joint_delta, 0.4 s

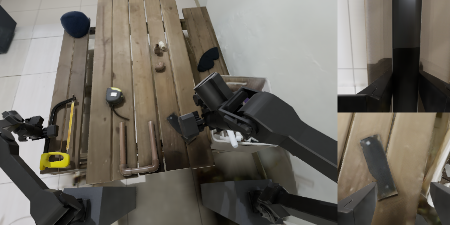R joints 42 80 69 -55 8 22, 256 -115 172, 39 15 -91, 32 -95 -2, 47. L joints 47 172 120 -35 5 40, 345 658 -240, 9 -2 -100, 11 -99 3, 19. Camera 59 4 655, 41 -2 -91, -4 -100 0

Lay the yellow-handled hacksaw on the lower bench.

R500500500500500500501 L498516506510496500481
